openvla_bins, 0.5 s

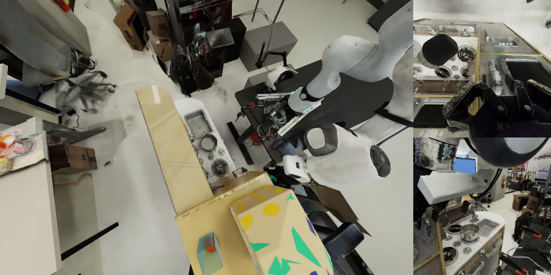R 279 195 547, -32 42 85, 47 85 -25, 44. Camera 986, -1 -27 -96

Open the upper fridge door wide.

129 128 128 128 128 129 1
